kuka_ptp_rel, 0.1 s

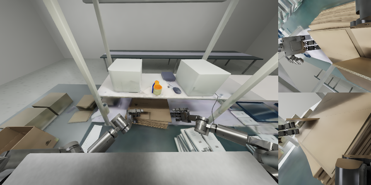R joints -80 55 -144 83 -3 -39 -29, 528 -357 151, 27 96 -3, -9 6 99, 121, tips -60 -30 152, -100 -165 147, -78 -189 142, -6 -90 64. L joints -105 -107 -53 72 36 -61 42, 481 -17 220, 28 -96 10, 33 0 -94, 128, tips -62 47 147, -94 191 126, -73 218 119, -11 105 32. Torso joints 45. Base. Camera 56 1 860, 76 0 -65, -1 -100 0

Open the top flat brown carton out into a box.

R: PTP_REL {A1 0.00, A2 0.35, A3 -0.10, A4 -0.07, A5 -0.05, A6 -0.26, A7 0.00}
R: GRIP(124.0)
L: PTP_REL {A1 -0.05, A2 0.00, A3 -0.05, A4 -0.28, A5 0.09, A6 0.20, A7 -0.14}
L: GRIP(128.0)
